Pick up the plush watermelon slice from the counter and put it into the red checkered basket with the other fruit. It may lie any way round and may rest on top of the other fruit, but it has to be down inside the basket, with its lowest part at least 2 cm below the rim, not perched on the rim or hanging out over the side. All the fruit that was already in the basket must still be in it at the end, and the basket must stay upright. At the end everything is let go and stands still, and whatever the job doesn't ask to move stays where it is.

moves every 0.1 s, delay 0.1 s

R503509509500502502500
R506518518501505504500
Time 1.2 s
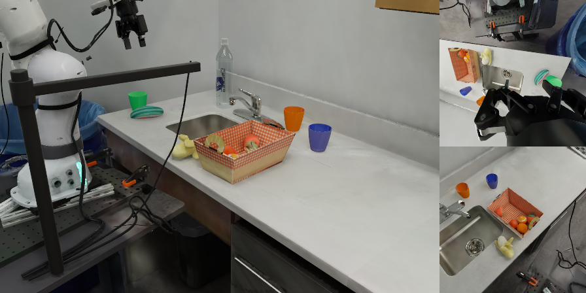C524 R425574627518597486429522567088e375485525

R510527527501508507500
R513532534502510509500
R515533538502512512500
R515533540502514514500
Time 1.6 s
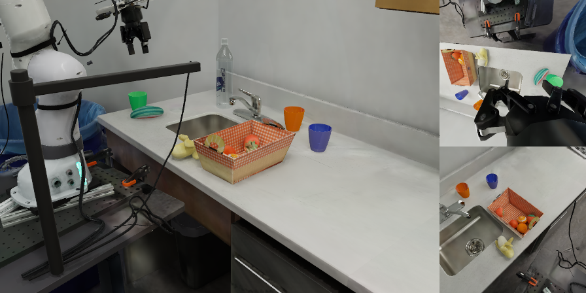C524 R427581632513598486432519571088e380484531

R515533540502515515500
R514532540503516515500
R514533540503517515500
R513532539503517515500
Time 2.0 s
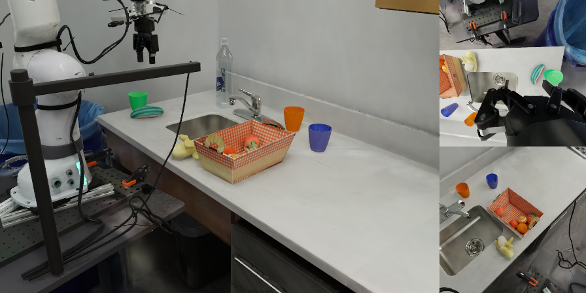C524 R431592641498599487440509580088e392486543

R513533539502517516500
R512533538502517516500
R512535537502516515500
R512536537503516514500
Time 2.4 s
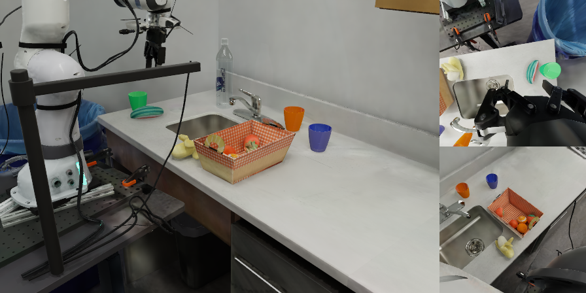C524 R435602649483598490452500588088e403490553

R510537535503515513500
R509537534502514513500
R506526526501511509500
R504524523501509507500
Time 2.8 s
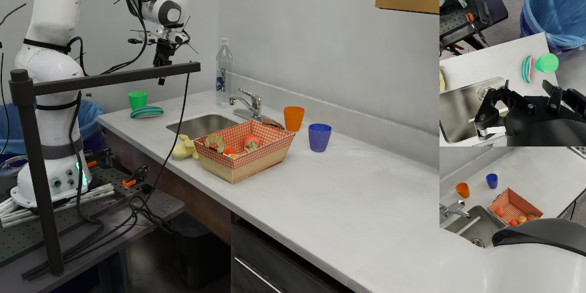C524 R437613657470595495464494593088e413496561

R503522520501508506500
R501521518501508506500
R501515515501506504500
R501514512501505503500
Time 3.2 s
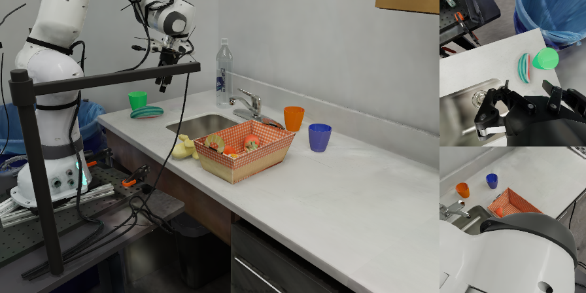C524 R438620661465594497469491595088e418501565

R500512510501504502500
R499510509501503502500
R498509508501503501500
R498509508
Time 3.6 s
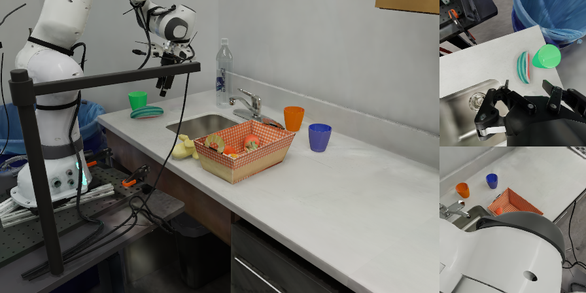C524 R438625662464593498471491595088e420503567

R497509508
R497509508
R497508507
R497505506
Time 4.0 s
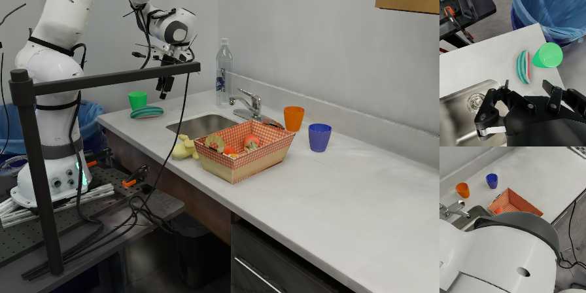C524 R437627663463593499471490595088e421504568

R498503506
R499501505
R499500505
R499499505
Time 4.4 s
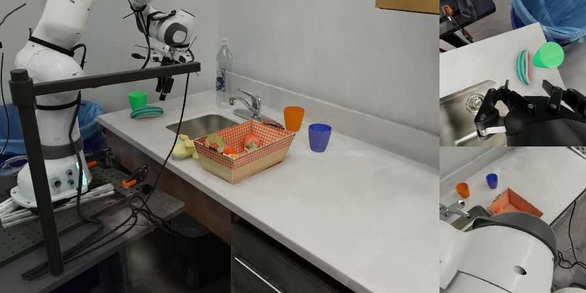C524 R437629663463593499471490595088e421505569

R499499505
R499499505
R500500504
R500500503
hold
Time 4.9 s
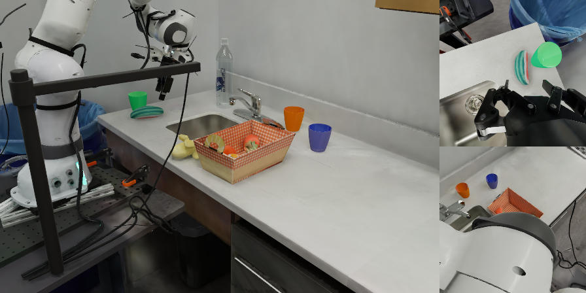C524 R436628664463593499473490596088e421505569

hold
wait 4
R496510499
R493521499
R489530499
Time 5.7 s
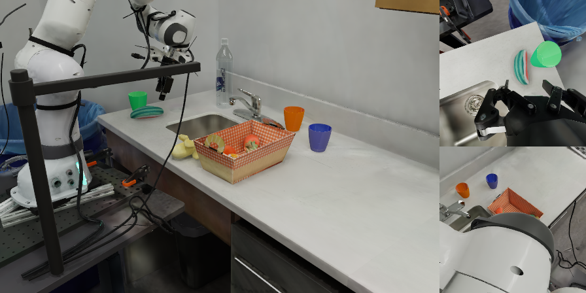C524 R436629665463593500473490596088e421506570

R488533498
R488531497
R492520496
R494515496
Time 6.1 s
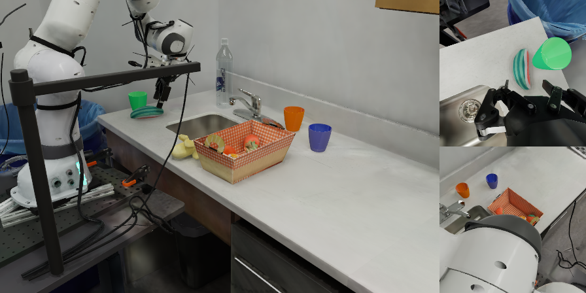C524 R433638665462593500473490596088e423509573

R495511495
R495510495
R495510495
R496509495
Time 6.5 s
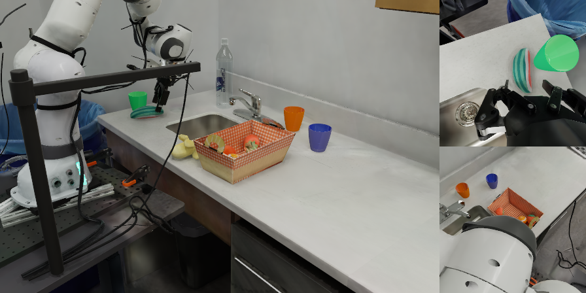C524 R432642666462593500474489596088e423511574

R496509495
R496509495
R495509494
R496507494499499499460
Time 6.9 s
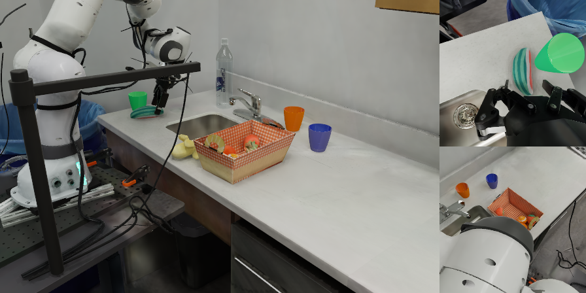C524 R431644666462593500474489596088e424512575

R497505494499499499460
R499502495500500499460
R500501495500500499460
R500501495500500499460
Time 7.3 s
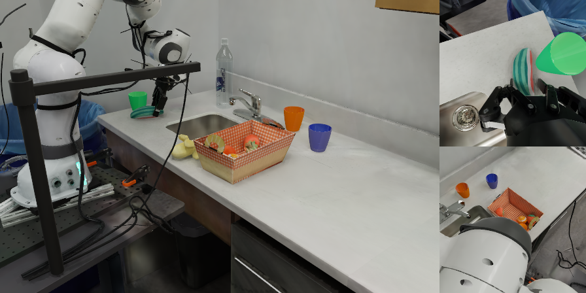C524 R430646666462593500473490596063e424512576

R499500495500499499460
R499500495500499499460
R499499495499499499460
R499499495499499500460
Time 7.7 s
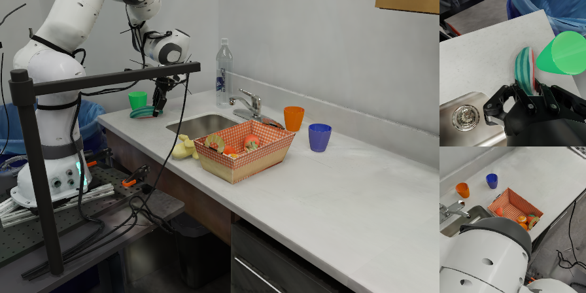C524 R430646665462593500474489596044e424512576

R499498496499499500460
R500499497
R500499498
hold
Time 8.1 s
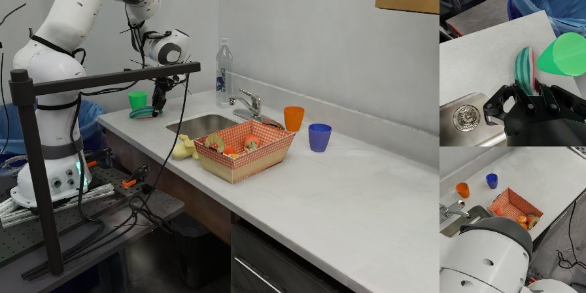C524 R430646665463593499473490596044e424512575

hold
hold
R501492499
R501485498
R503471494
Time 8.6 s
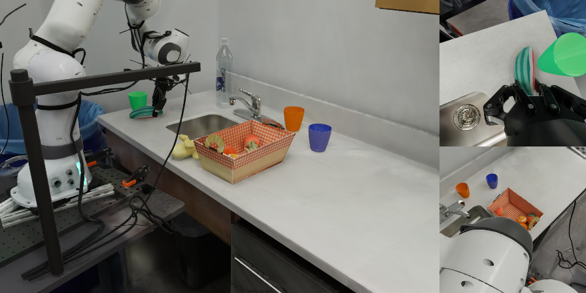C524 R430646664463593499473490596044e423511575

R504459490
R510446481
R514437472
R521438461500502501490
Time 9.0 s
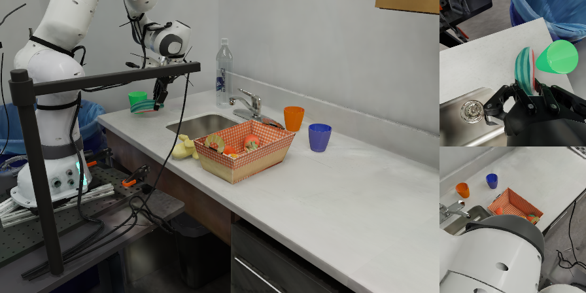C524 R433636662464593498472491596044e421507571

R525441454501502501490
R525453455502502501490
R522463458503502502490
R520472462503502502490
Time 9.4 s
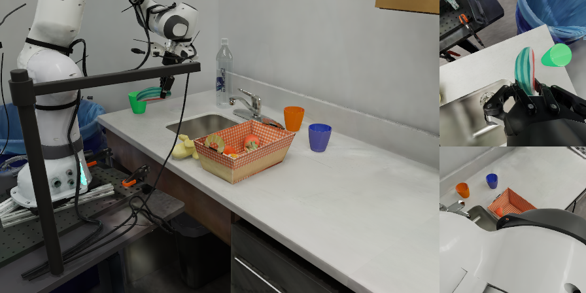C524 R442621649466594498475493597044e417497560

R520478464503502502490
R521480466503503502490
R522481467503503502490
R524482467504503502490
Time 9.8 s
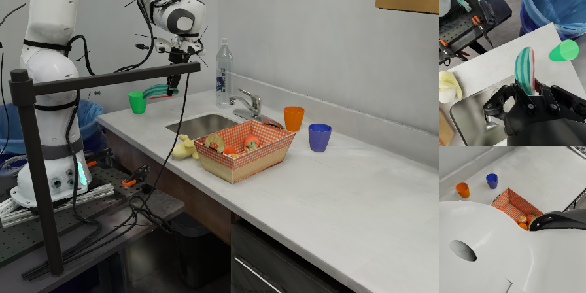C524 R451616637467594499479494598044e413493553

R525483468504503502490
R525484468504503501490
R525486469504504501490
R525487469504504501490
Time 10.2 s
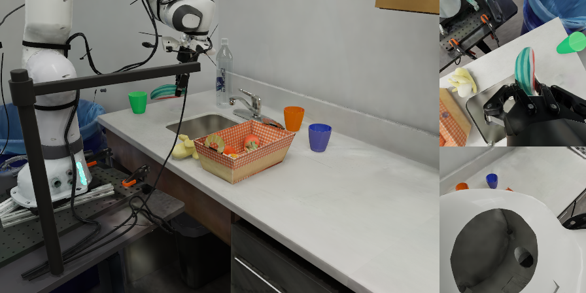C524 R460613626468595500484494598043e411491548

R526488469504503501490
R527489469504503501490
R528490469504503501490
R529491470504503501490
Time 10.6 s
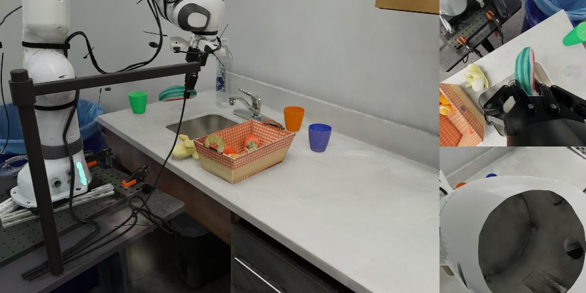C524 R469611615469595503489494599043e411489544

R530492470504503500490
R531493470504503500490
R531494470503503500490
R532495469503503499490
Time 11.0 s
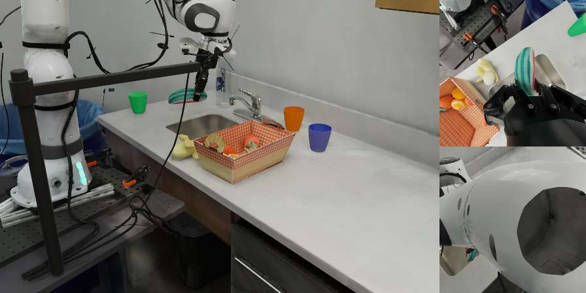C524 R479610605470595506495493600043e411489541

R533495469503503499490
R535496470502502499490
R537496470502502499490
R539497471502502498490
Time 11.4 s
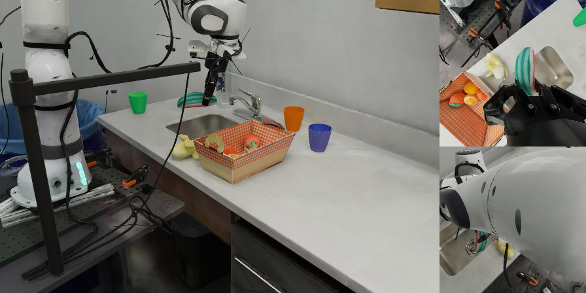C524 R487610593472596508501492600043e413489538

R541498472502501499490
R543500473502501499490
R544502473502501499490
R545504474502501500490
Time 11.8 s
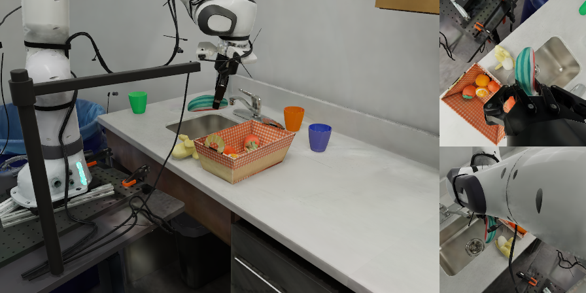C524 R497609583474596509506492600043e415489536

R545504473
R546504473502500500490
R546504473
R546504473502499500490
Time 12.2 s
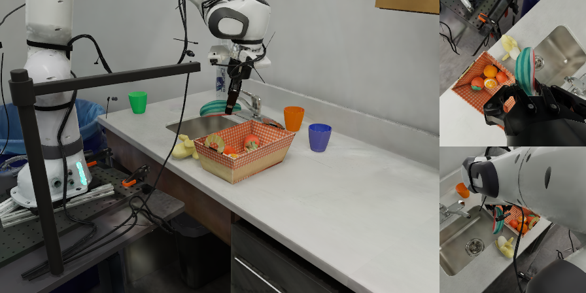C524 R507610573476597511509491599043e420491535

R546505473
R536504482
R534504484502498501490
R532504487501497501490
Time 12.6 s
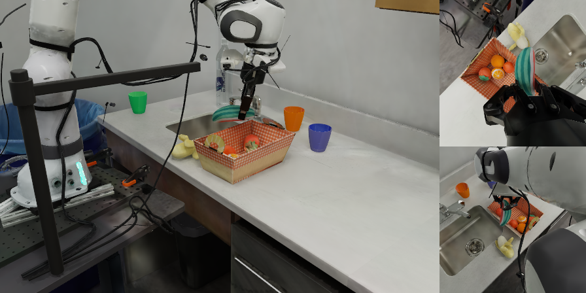C524 R517611564477597512511491599043e426494534

R531503487501497501490
R526502491501497501490
R524502492502497501490
R522502494502496501490
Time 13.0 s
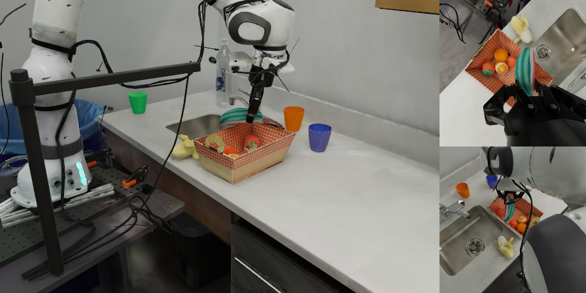C524 R522612559477597512512491599043e430496534

R521502494502496501490
R520502495501496501490
R519502495501497501490
R518502496501497501490
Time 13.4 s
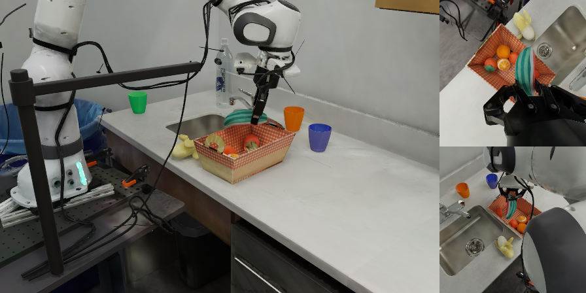C524 R525612557477597512512491599043e432498533

R518502496502497501490
R517502496502496501490
R515502498502496501490
R513502500502496501490
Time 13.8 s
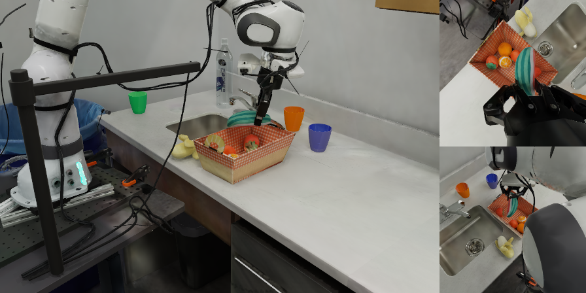C524 R528612555477597512512491599043e434499533

R511502502501497501490
R510501503501497501490
R510501503501497501490
R509501503501497501490
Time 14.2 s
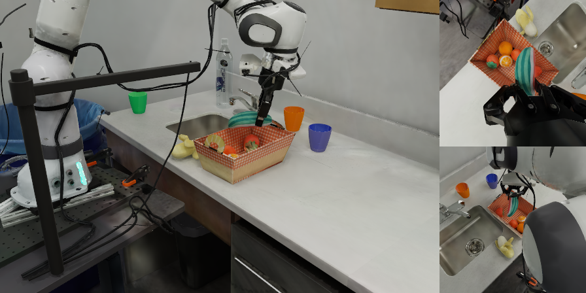C524 R528613554477597512511491599043e435500533

R509501503501497500490
R507502502
R504501502
hold
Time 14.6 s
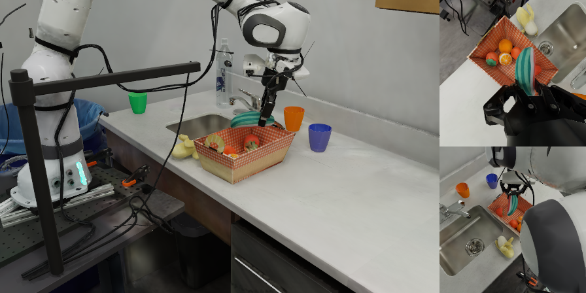C524 R531613555476596512509490599043e437501533

hold
R499498501
R498498501
R498499501
R498499501
R498499501
R498499501
